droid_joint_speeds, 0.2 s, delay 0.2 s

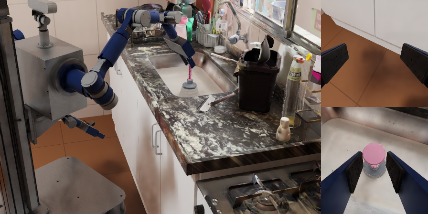R joints 35 99 89 49 -5 45 21, 693 -236 36, 53 -9 -84, -17 -99 0, 36. L joints -103 -103 60 -30 42 -8 -10, 567 392 -581, 73 3 -68, 2 -100 -2, 86. Torso joints 335. Base. Camera -873 -1632 903, 62 63 -47, 71 -70 0

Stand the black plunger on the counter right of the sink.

[0.00, 0.00, 0.00, 0.00, 0.00, 0.00, 0.00, 1.00, 0.00, 0.00, 0.00, 0.00, 0.00, 0.00, 0.00, 0.00, 0.000, 0.000, 0.000, 0.00]
